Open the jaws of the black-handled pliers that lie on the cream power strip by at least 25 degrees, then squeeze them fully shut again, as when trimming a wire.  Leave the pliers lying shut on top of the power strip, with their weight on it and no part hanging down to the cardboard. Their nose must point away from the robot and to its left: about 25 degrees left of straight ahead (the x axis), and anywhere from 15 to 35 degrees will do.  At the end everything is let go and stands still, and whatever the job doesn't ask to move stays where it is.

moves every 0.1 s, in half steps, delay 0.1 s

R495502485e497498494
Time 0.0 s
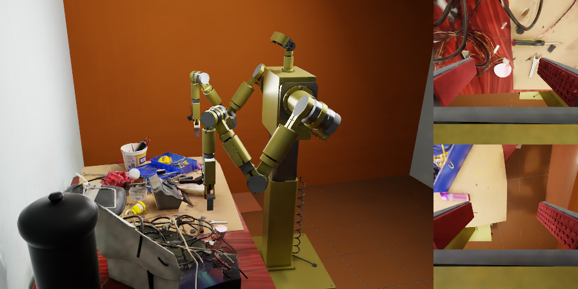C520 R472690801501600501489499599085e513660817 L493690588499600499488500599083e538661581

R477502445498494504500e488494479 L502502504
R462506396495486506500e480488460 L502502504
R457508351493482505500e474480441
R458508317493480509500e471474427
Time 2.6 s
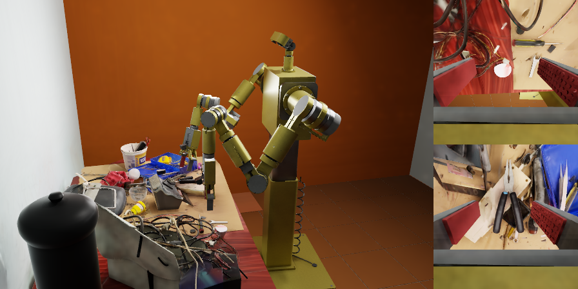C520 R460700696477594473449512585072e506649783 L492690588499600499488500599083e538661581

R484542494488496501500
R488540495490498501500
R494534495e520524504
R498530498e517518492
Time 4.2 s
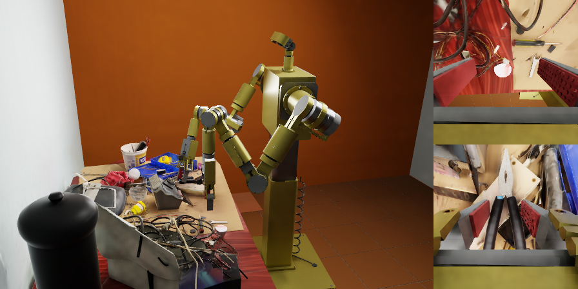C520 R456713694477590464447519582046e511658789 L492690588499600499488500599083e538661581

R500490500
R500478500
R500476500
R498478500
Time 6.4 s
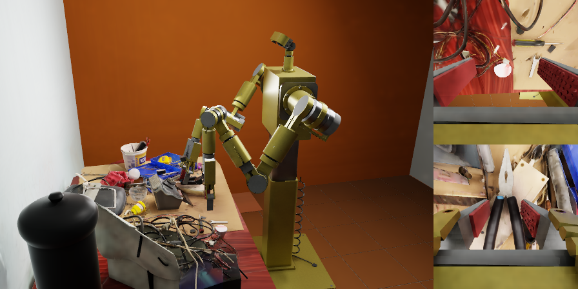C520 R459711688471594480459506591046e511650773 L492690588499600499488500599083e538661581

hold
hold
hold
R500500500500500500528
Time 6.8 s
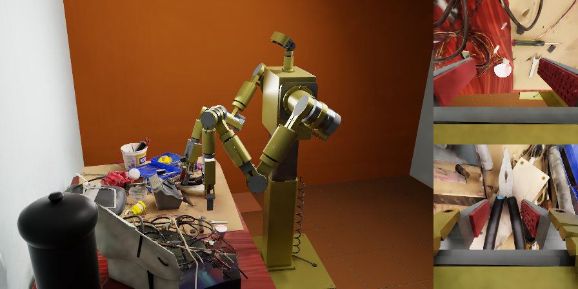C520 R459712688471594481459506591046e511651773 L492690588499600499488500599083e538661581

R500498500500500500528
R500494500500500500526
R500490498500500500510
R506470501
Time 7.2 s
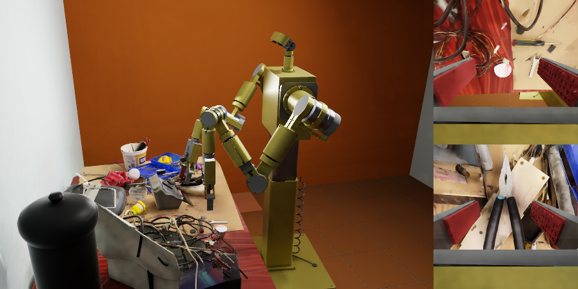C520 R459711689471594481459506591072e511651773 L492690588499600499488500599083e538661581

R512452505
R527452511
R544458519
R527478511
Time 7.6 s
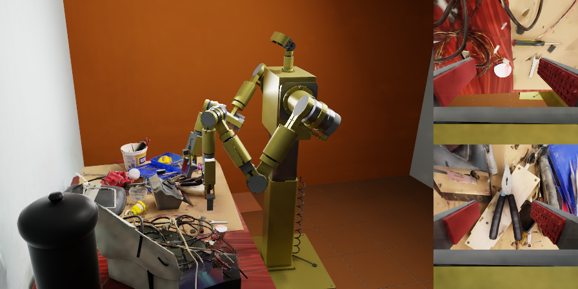C520 R463702690470594481459506591072e511650773 L492690588499600499488500599083e538661581

R506496501
hold
hold
R504502502500500498460
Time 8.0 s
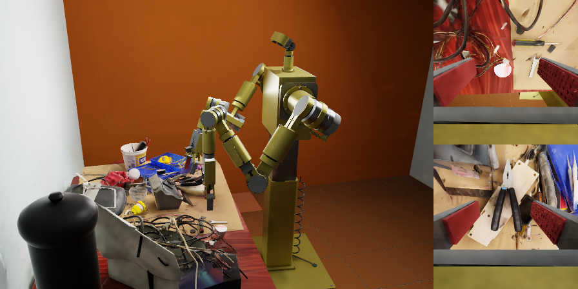C520 R466700691471594480459506591072e511651773 L492690588499600499488500599083e538661581

R510504505502500496460
R516510506503500494460
R519514508503502492460
R519516508503500492478
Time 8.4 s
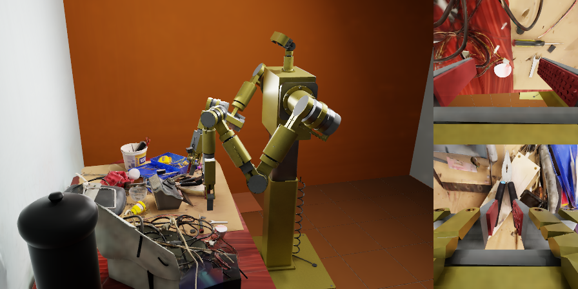C520 R468702693473595482459506591014e511651773 L492690588499600499488500599083e538661581

R518520506503500492495
R514524505
R510526503500500496500
R506528501
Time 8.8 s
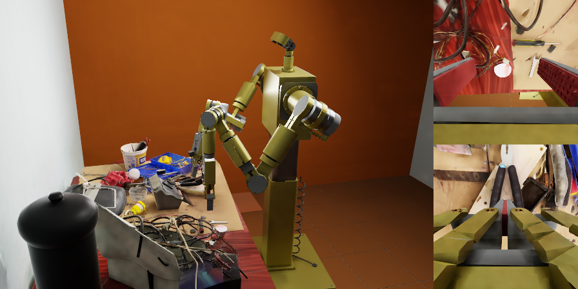C520 R472706694478596484460506591000e513652773 L492690588499600499488500599083e538661581

R500530502
R500526500
R502522500
R502510500
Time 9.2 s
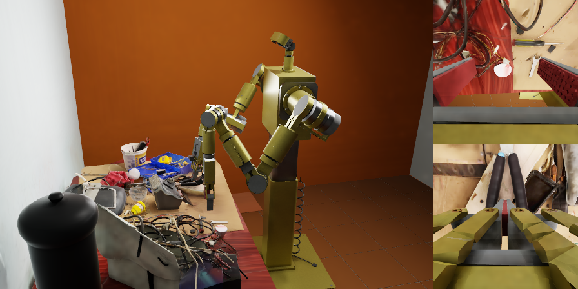C520 R472712694479596484460507591000e514654774 L492690588499600499488500599083e538661581

hold
hold
hold
R500502500500500500540
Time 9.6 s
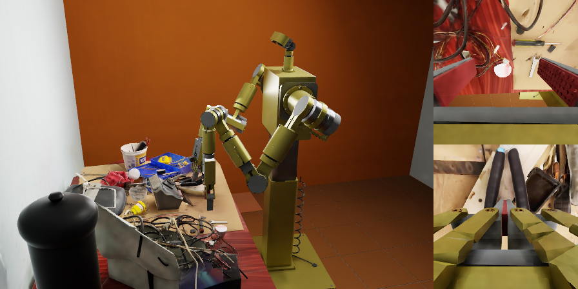C520 R472713694479596484460507591000e514655775 L492690588499600499488500599083e538661581

R500502500500500500540
R500502500500500500540
R500502500500500500528
R500502500500500500514
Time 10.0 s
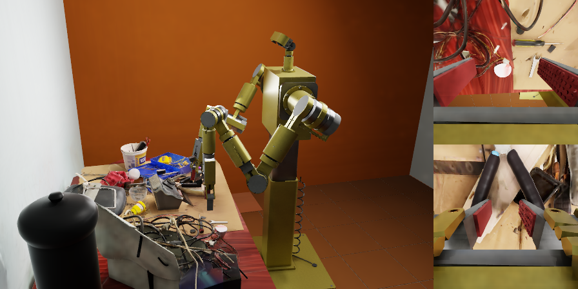C520 R472713694479596484460507592044e514655775 L492690588499600499488500599083e538661581

R500502500500500500507
hold
hold
R500488502
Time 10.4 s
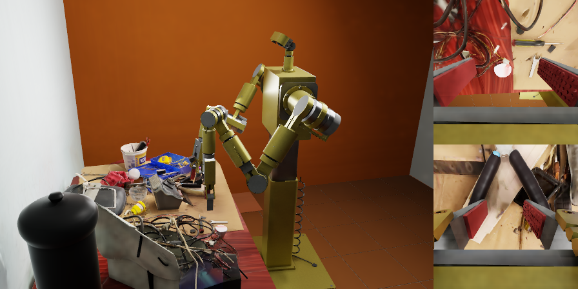C520 R472713694479596484460507592053e514655775 L492690588499600499488500599083e538661581

R502474502
R492466495e497488486
R481464490e492478483
R466470482
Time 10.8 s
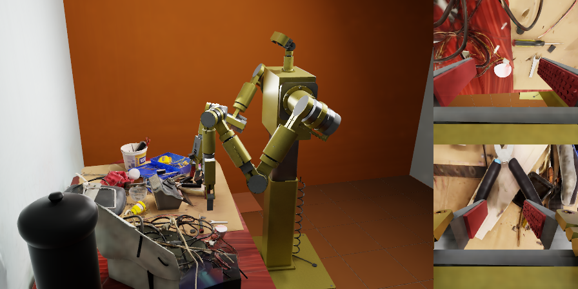C520 R471709694479597484460507591053e513653773 L492690588499600499488500599083e538661581

R448476479
R448486479
R452492481
R471494491
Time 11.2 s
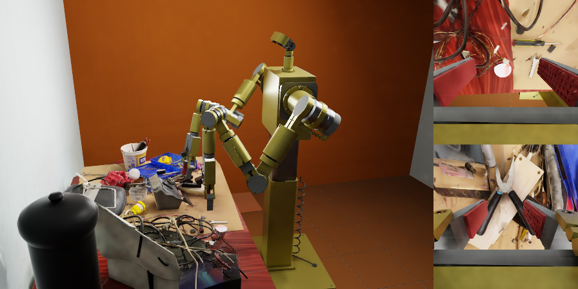C520 R461705689480597484460507592053e509645769 L492690588499600499488500599083e538661581

R492498499
R500500500
hold
hold
R498506496500498500530
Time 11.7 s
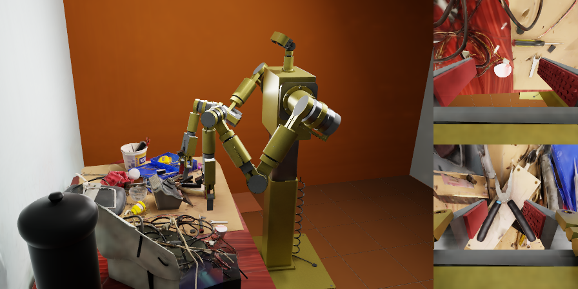C520 R458704689479596484460507592053e507641769 L492690588499600499488500599083e538661581

R497512494498494500530
R495520493498494500522
R495528493498494500505
R498530498
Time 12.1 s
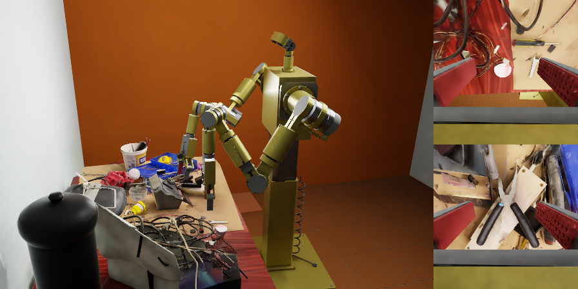C520 R458707687480596482457508590082e507641769 L492690588499600499488500599083e538661581

R498530500500498500500
R500526500
R500520502
R500510500
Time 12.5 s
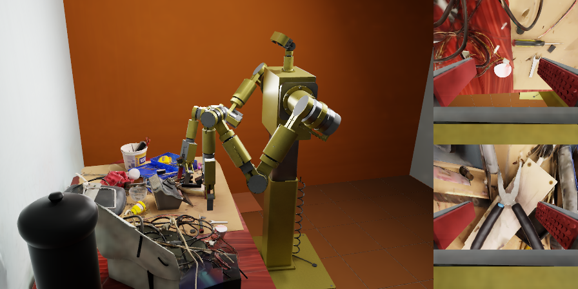C520 R458712686480596481455509589082e508643770 L492690588499600499488500599083e538661581

hold
hold
hold
R500500500500500500460
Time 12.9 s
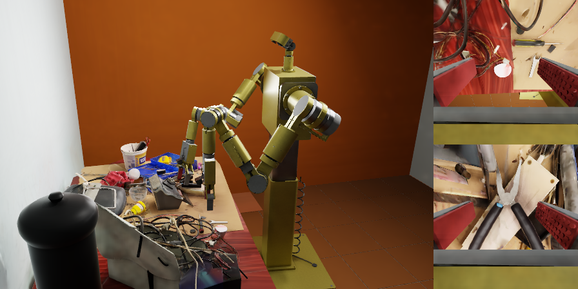C520 R458714686480596481455508589082e508644770 L492690588499600499488500599083e538661581

R500500500500500500460
R500500500500500500460
R500500500500500500460
R500500500500500500462
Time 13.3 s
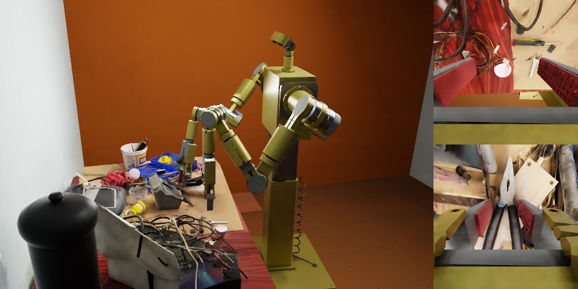C520 R457713686480596481455508589039e508644770 L492690588499600499488500599083e538661581

R500500500500500500462
R500500500500500500462
R500494500
R500490500
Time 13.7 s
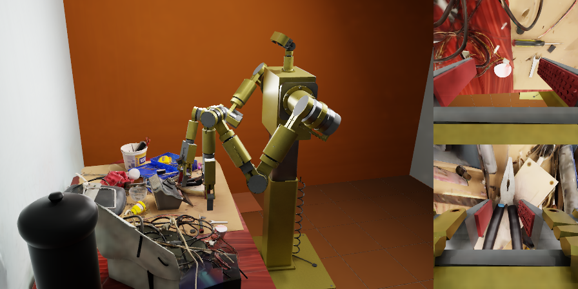C520 R457713686480596481455508589039e508644770 L492690588499600499488500599083e538661581

R500490500
R500490500
R500494500
hold
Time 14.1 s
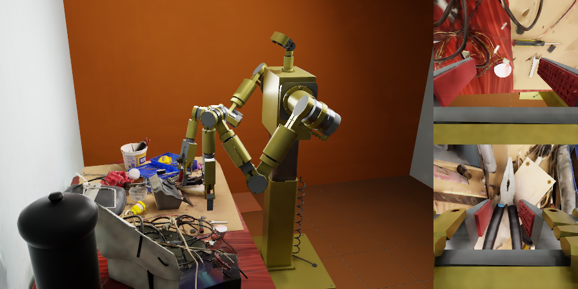C520 R458712687480596482455508589039e508643770 L492690588499600499488500599083e538661581

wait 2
R500500500500496500490
R500500500500492500490
R498500500500492500490
R498504500500490500490
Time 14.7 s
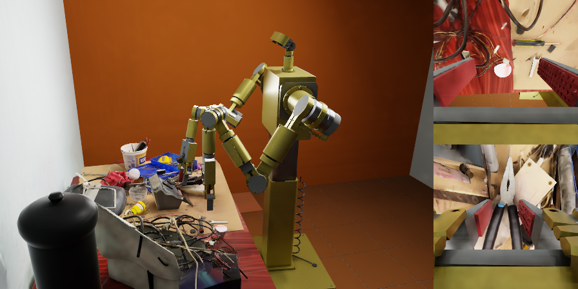C520 R458712687481596481452508587039e508643770 L492690588499600499488500599083e538661581

R500506500
R500508500
R500508500
R500506500
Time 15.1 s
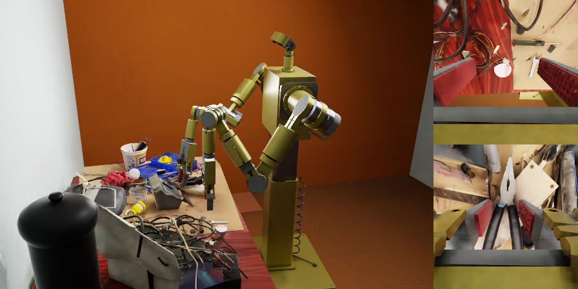C520 R458712686482596480449508586039e507643771 L492690588499600499488500599083e538661581

R500504500
hold
hold
hold
R500500500500500500529
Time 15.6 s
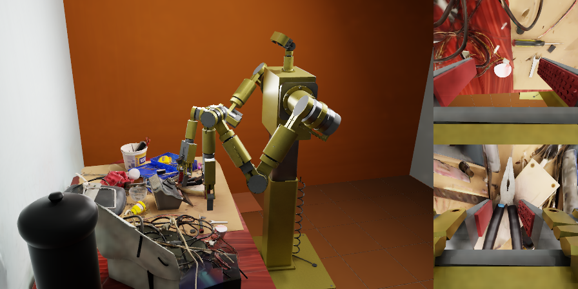C520 R458713686482596480449508586039e507643771 L492690588499600499488500599083e538661581

R500500500500500500529
R500494500500500500527
R500490500500500500510
R502470502
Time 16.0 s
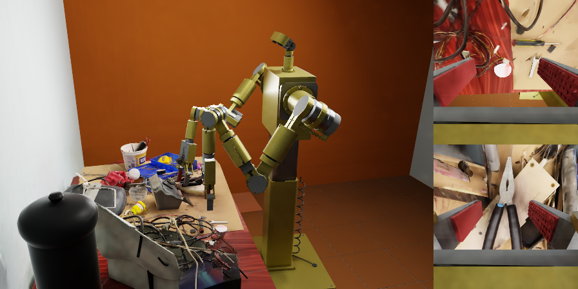C520 R458713687482596480449508586066e507643771 L492690588499600499488500599083e538661581

R506450503
R514438505
R521432508
R525440511
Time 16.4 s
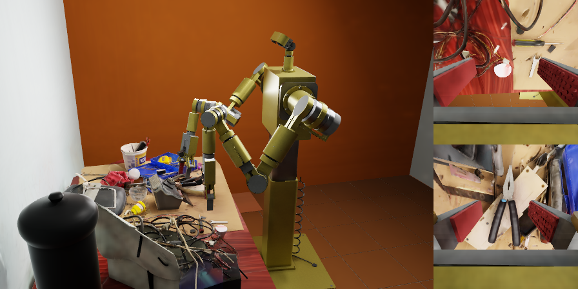C520 R460702688482596480449508585066e506641771 L492690588499600499488500599083e538661581

R529450513
R515474508
R502494500e491492505
Re493492505
